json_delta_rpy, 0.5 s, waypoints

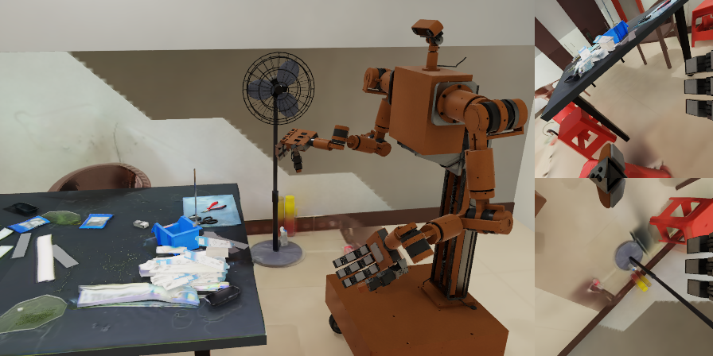R 410 -521 100, -30 -2 -95, 32 94 -12, 114, tips -129 -30 147, -227 -163 111, -204 -195 108, -177 -222 95. L 448 394 -11, 91 31 -26, 32 -95 -3, 121, tips -131 38 143, -216 178 107, -191 209 105, -161 232 94. Base. Camera 1007 1682 857, -19 -92 -34, -98 20 0

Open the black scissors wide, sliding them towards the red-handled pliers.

{"right": {"thumb": {"thumb_x": -0.1, "thumb_y": 0.0, "thumb_z": 0.0}, "index": {"index_x": 0.1, "index_y": 0.0, "index_z": 0.1}, "middle": {"middle_x": 0.1, "middle_y": 0.0, "middle_z": 0.1}, "ring": {"ring_x": 0.5, "ring_y": 0.3, "ring_z": 0.5}}, "left": {"position": {"x": 0.3, "y": 0.0, "z": 0.2}, "index": {"index_x": 0.6, "index_y": -0.4, "index_z": 0.5}, "ring": {"ring_x": 0.3, "ring_y": -0.2, "ring_z": 0.3}}, "base": {"forward": 21.5, "left": 11.2, "turn_left": 2.6}}
